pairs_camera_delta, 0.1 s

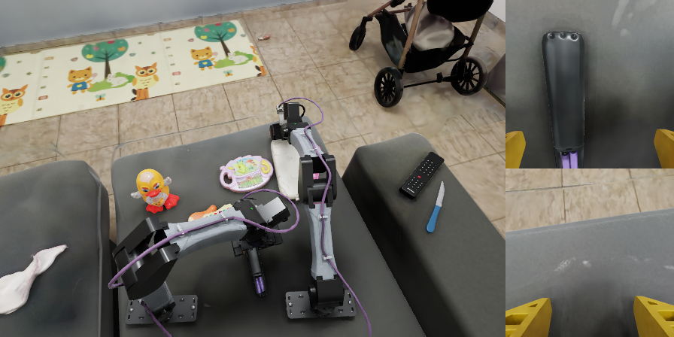R 121 -157 1178, -13 -14 98, 98 -16 10, 55. L 16 230 867, 10 47 88, 96 -27 4, 90. Camera 935, 1 -54 -84

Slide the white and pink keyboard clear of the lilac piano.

R: position x=+8 y=+38 z=-20 rotation rx=-4.0 ry=+0.1 rz=-0.2 grip=+1 | L: position x=+29 y=-20 z=+11 rotation rx=-1.6 ry=+8.3 rz=-4.3 grip=+1
